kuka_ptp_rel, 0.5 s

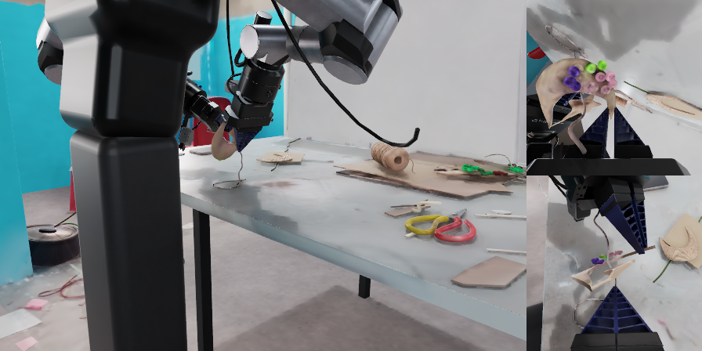R joints -59 -34 65 -115 -55 63 -85, 281 93 74, 8 58 -81, 99 -13 0, 2. L joints 1 57 -12 -107 110 48 -45, 334 157 91, 31 -79 -54, 69 57 -44, 12. Camera -375 -754 248, 64 74 -22, 76 -65 0

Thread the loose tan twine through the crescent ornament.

R: GRIP(0.0)
L: PTP_REL {A1 -1.46, A2 -1.05, A3 -2.62, A4 -0.52, A5 -2.63, A6 -1.51, A7 -1.47}
L: GRIP(0.0)
